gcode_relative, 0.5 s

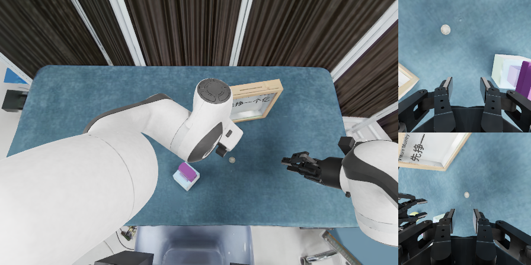R 409 -265 216, 30 53 -79, -32 -72 -61, 28. L 470 -16 144, 0 0 -100, -86 51 0, 42. Camera 222 -7 835, 39 3 -92, 10 -99 1

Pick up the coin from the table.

T1 G91 G1 X1.1 Y-19.3 Z0.2 A3.1 B0.6 C-5.3 S28.4
T2 G91 G1 X-0.2 Y-70.3 Z-76.1 A0.2 B0.2 C-5.8 S42.1
